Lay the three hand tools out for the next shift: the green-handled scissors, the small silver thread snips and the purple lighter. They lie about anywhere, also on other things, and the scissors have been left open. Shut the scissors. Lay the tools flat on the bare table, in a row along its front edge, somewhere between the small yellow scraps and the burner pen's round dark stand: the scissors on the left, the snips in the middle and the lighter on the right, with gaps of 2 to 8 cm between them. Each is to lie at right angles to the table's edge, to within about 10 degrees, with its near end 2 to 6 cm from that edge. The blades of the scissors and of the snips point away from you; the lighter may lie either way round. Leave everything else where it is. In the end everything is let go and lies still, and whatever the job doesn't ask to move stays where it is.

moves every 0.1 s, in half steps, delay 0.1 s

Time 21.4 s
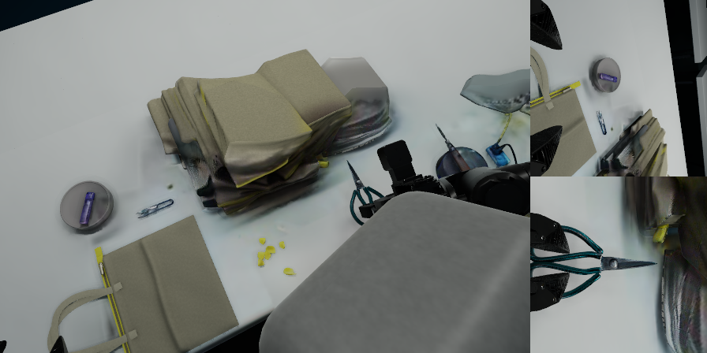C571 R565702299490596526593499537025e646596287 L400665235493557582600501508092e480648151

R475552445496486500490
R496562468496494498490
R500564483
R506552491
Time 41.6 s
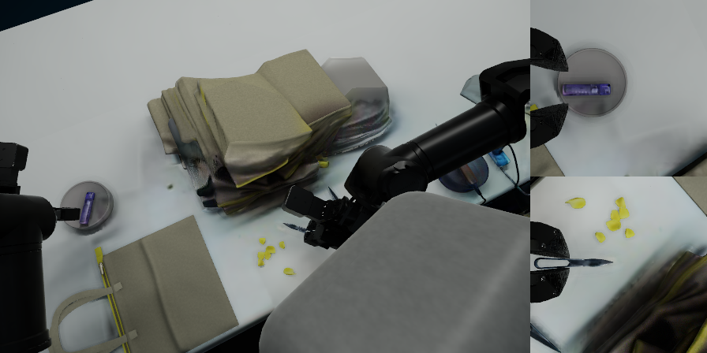C571 R528707286476597510537499593012e612607312 L384696296502597526600500493041e423631215

R561502510498522499490
R593504516500530500490
R610504517500536500490
R621504515498540499490
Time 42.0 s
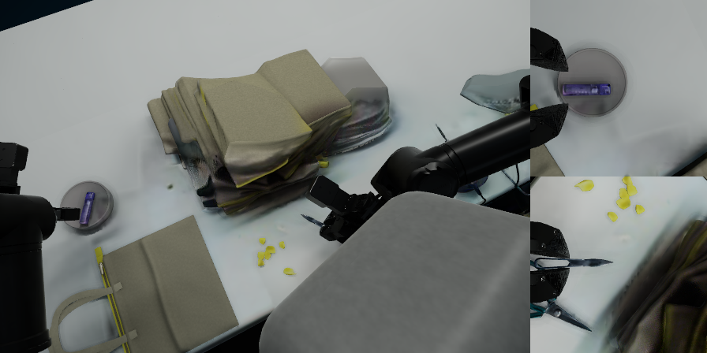C571 R541707290477596515552499585012e626604305 L384696296502597526600500493041e423631215

R620504514498542499490
R621502517499542497490
R621502517499540497490
R612504517498538499490
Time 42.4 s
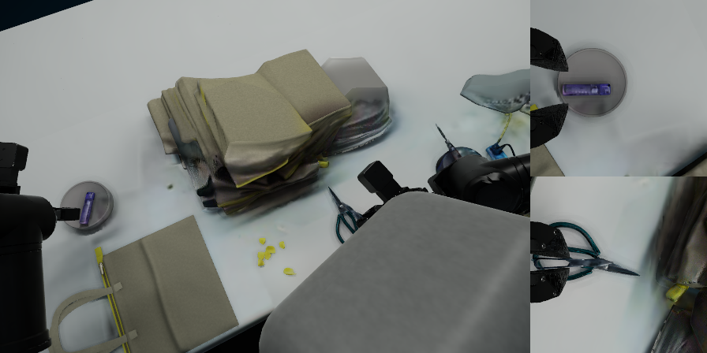C571 R564707294483596520575499566012e645596287 L384696296502597526600500493041e423631215

R606504515498536499490
R580514511501526498490
R555526507501518498490
R527542498498508499490
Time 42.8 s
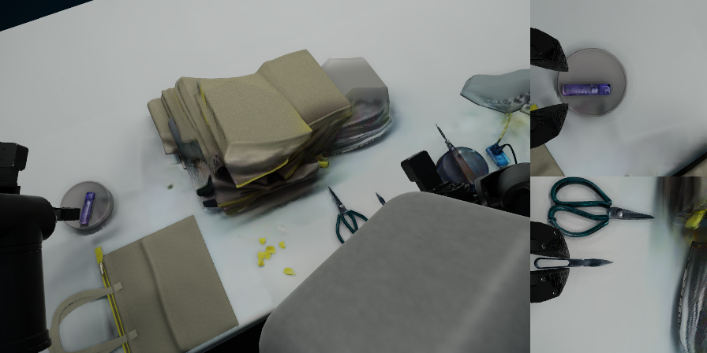C571 R582708298487596524587500549012e653588274 L384696296502597526600500493041e423631215

R514552497
R505548493
R505540493
R504524495
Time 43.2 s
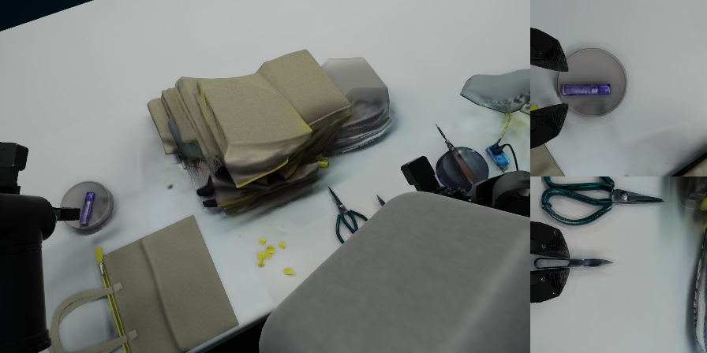C571 R584717298488596524589500546012e652591277 L384696296502597526600500493041e423631215

R502512494
R502504496500500500522
R502502496500500500522
R502502496500500500519
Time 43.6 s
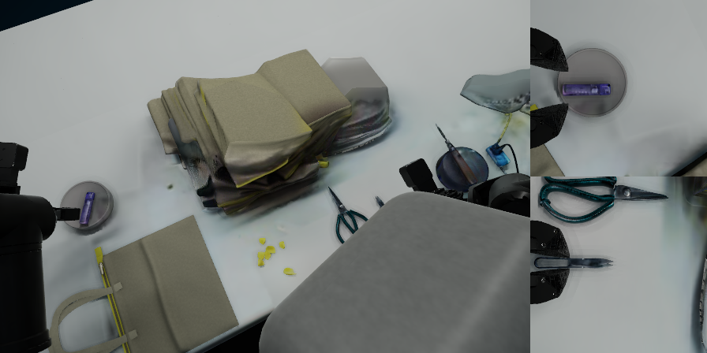C571 R584719298488596524589500546019e651592279 L384696296502597526600500493041e423631215

R502502496500500500508
hold
hold
hold
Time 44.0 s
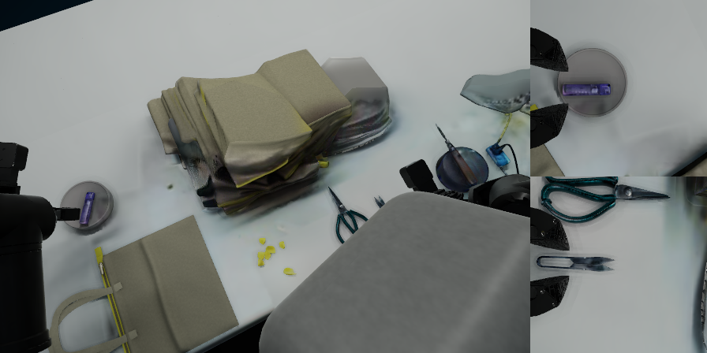C571 R585719298488596524589500546033e651592278 L384696296502597526600500493041e423632215

hold
R500492500 L500504500
R500484500 L500506500
R498452504 L501520509
R497426507 L503532519500498500500
R488410523502502501505 L508542527
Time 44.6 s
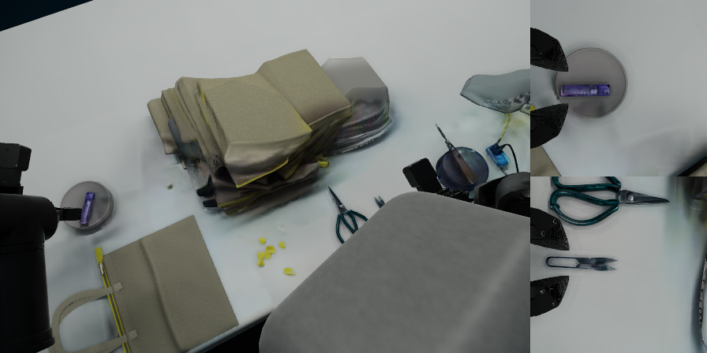C571 R585713296489597522589499547033e653589275 L384699297502597525600500493041e424633216

R481406536502502501505 L508542533502496501500
R474428552503504503509 L505542524
R471452560505506504507 L506538511
R482478544 L501528503
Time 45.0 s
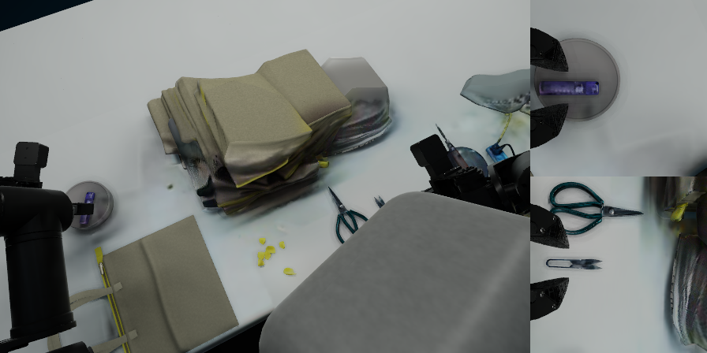C571 R582698302489597522590500544039e655585269 L385708301501597526600501495041e429635222

R487492527 L502524501
R495498511 L502514501
R498498506 L503506499
L500500500500500500483
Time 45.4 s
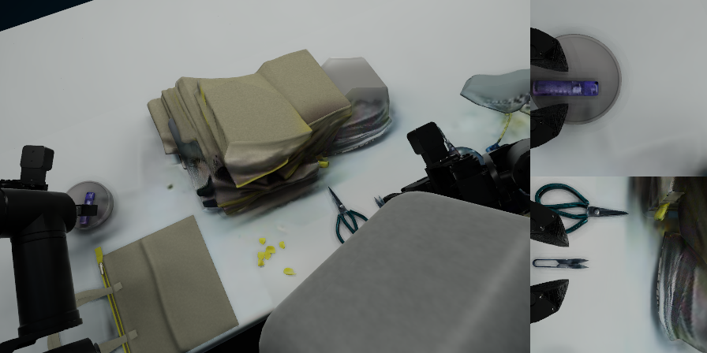C571 R580697306488597523590500543042e655586271 L386711302501597526600500495041e430636223

L500500500500500500483
L500498500500500500471e507504505
L500498500500500500479
L502500501501500498477
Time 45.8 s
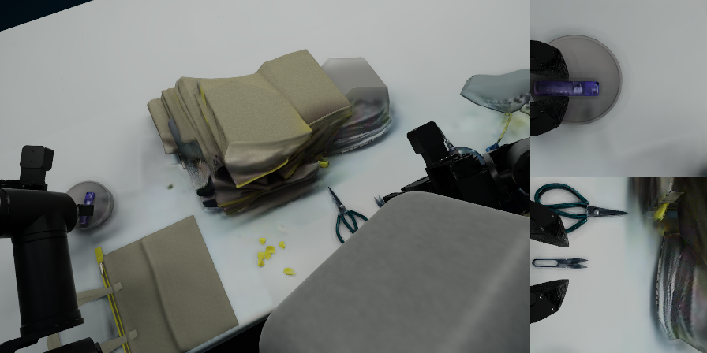C571 R580696307488597524590500543042e655586271 L385711301501597526600501495021e430636223

L501502498500500500481
L501502498500500500481
L501502498500500500481
hold
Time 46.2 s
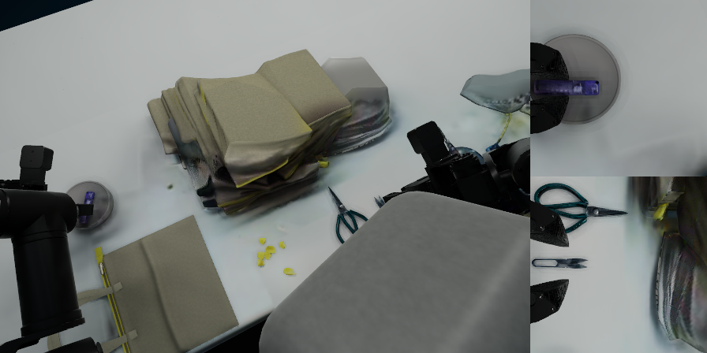C571 R580696307488596524590500543042e655586271 L386711302501596526600500495020e431637223

hold
hold
L500496500
L500490500
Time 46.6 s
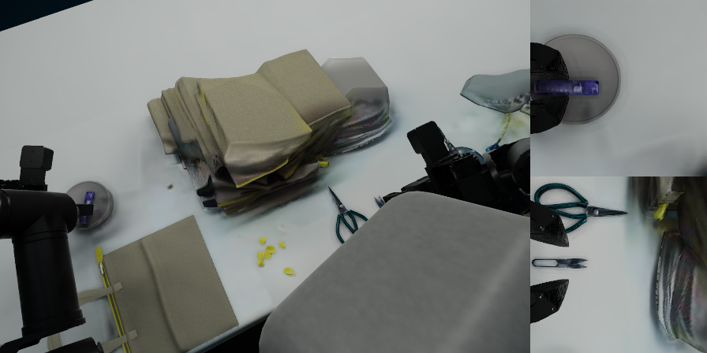C571 R580696307488596524590500543042e655586271 L386711302501596526600500495020e431637223

L500476500
L497462501
L494456504
L493454508
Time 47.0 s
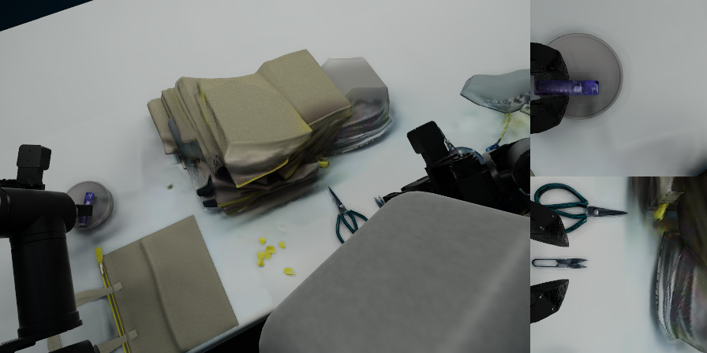C571 R580696307488596524590500543042e655586271 L387708301502597525600499495020e430636222

L493464508
L493472506
L494482504
L494488504
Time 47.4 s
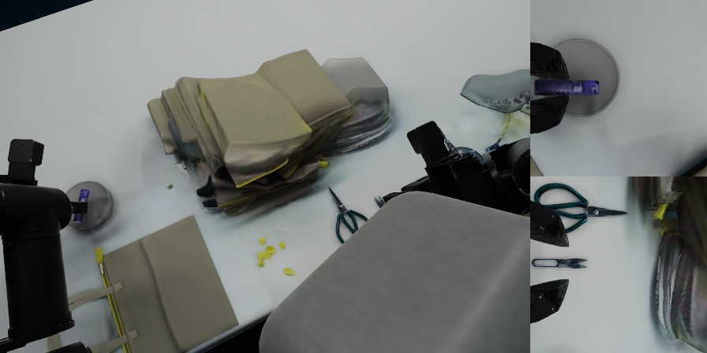C571 R580696307488596524590500543042e655586271 L386703301502597526600499495020e428635221

L496492505
L496492505
L496492505
L496492505
L497494503
L497496501
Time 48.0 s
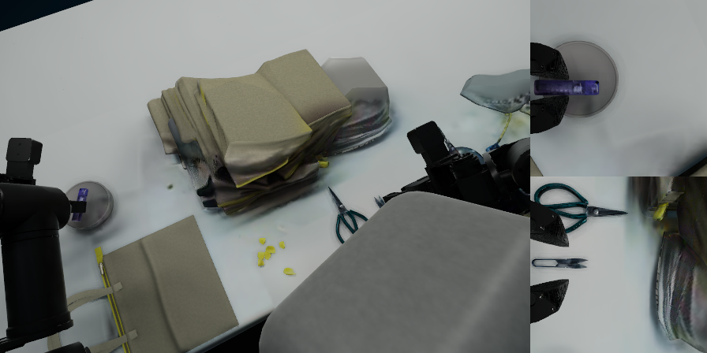C571 R580696307488596524590500543042e655586271 L386702301501597526600500495020e428634221

hold
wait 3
L505500498500502500490
L511500494500504500490
L538502476498516499490
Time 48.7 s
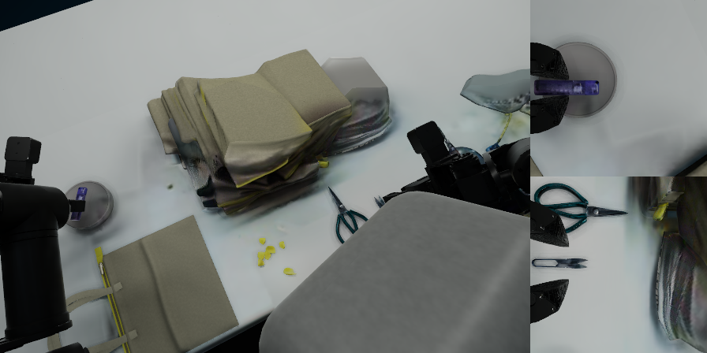C571 R580696307488596524590500543042e655586271 L386701301501596527600500494020e427634220

L561506460498526499490
L589506445497536501490
L609506439498544499490
L621508437500548500490e507522408
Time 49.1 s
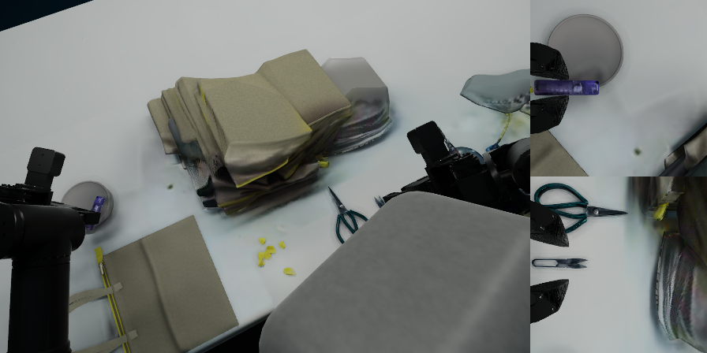C571 R580696307488596524590500543042e655586271 L400701294506597525597500475020e426637208

L624508438500548500490e510518416
L628508446498548499490
L624508449498548499490
L629516453498550499490
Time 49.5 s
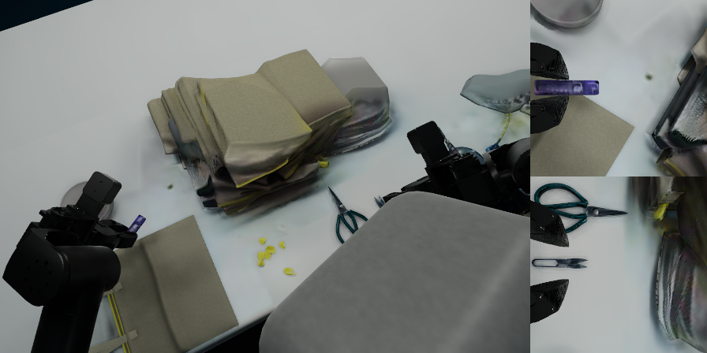C571 R580696307488596524590500543042e655586271 L424701284514597522583501444020e427640193

L632520456498548499490
L633520465498548499490
L635520471499550497490
L636520478499550497490
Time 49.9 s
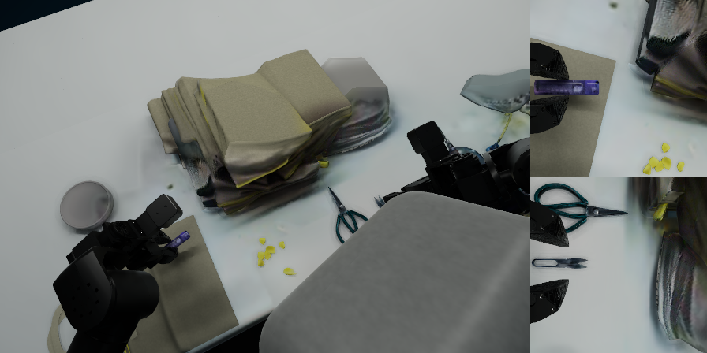C571 R580696307488596524590500543042e655586271 L449704277520597516559501420020e428641188

L638518485500548500490
L640512496501548498490
L642510501499550497490
L637506514500550500490
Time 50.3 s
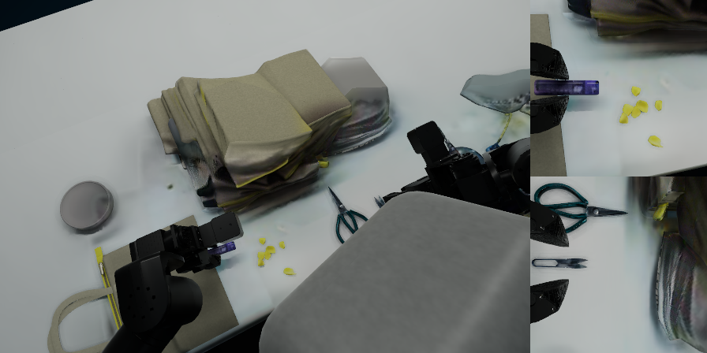C571 R580696307488596524590500543042e655586271 L476707274525597508529500404020e432644194

L634504520500548500490
L633502528501548498490
L630500536498548499490e544504611
L619500542500546500490e546492616
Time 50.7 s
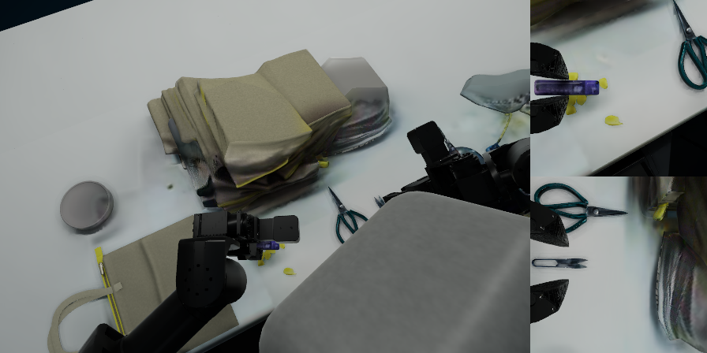C571 R580696307488596524590500543042e655586271 L502708279526596499496500400020e440648210

L609500546502544501490
L580510537500532500490
L556518527500522500490
L527536513499510502490e516490530
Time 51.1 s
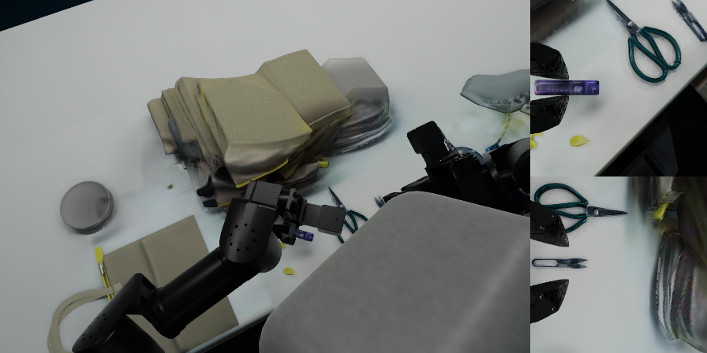C571 R580696307488596524590500543042e655586271 L521708286525596493470501405020e449647228

L512548503e505494515
L498548499
L499540497
L503524497
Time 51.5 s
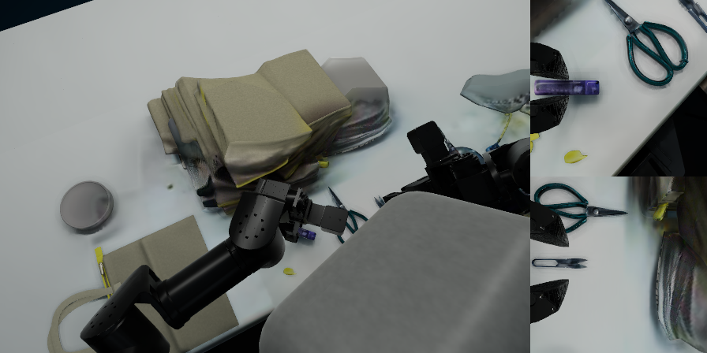C571 R580696307488596524590500543042e655586271 L523716288524597492467501406020e451647231

L505512493
L506504496499502497518
L504504495498502499518
L502504496498500499515
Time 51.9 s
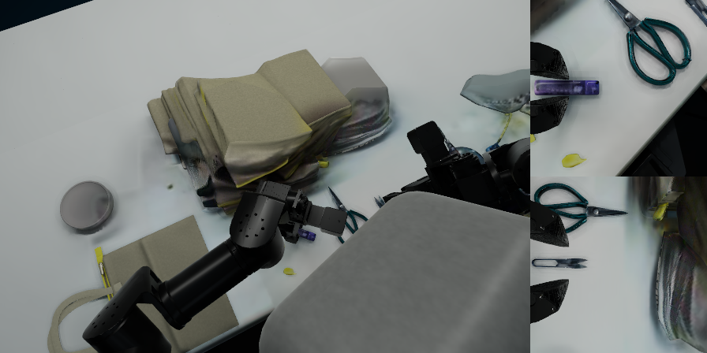C571 R580696307488596524590500543042e655586271 L523718288525597492466501406025e451647231

L501502498500500500507
Le496494505
hold
hold
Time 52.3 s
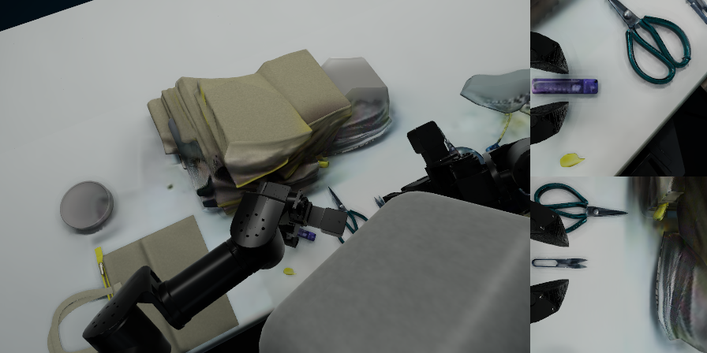C571 R580696307488596524590500543042e655586271 L524719287525597492466500406036e451647231

hold
hold
L500492500
L500484500
L500458500
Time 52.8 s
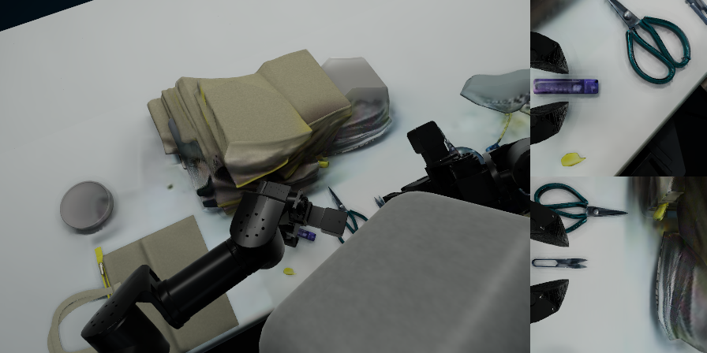C571 R580696307488596524590500543042e655586271 L524718287525597492466500406036e450646231

L499436502
L486436498
L471448491503498499500
L437474474500494500505e435474474
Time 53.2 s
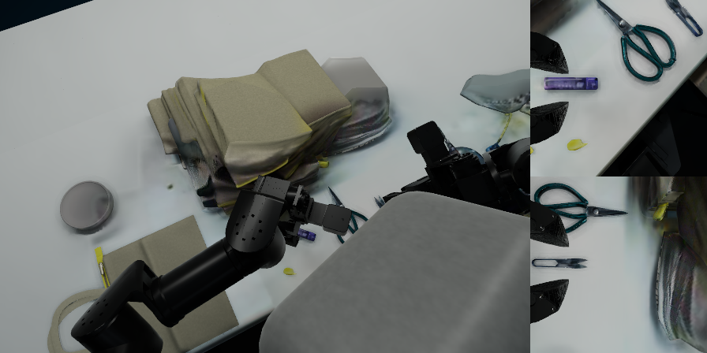C571 R580696307488596524590500543042e655586271 L522707286525597491466500406036e447644231

L414490463500492500505e420470452
L388498452499492502507
L384496444500492500505
R494500498500498500500 L381484443500490500507
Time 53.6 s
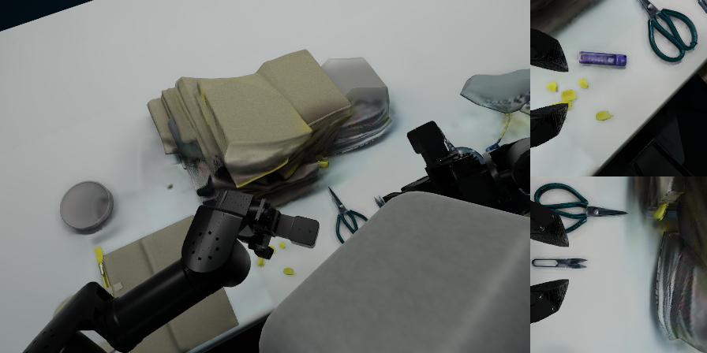C571 R580696307488596524590500543042e655586271 L504705278525596493471500404041e432638221

R489500495500496500500 L381472441499490502505
R464500483500484500500 L382458446502490501506
R440500471500474500500 L383454444500490500500
R410498461500460500500 L380458445499490502500
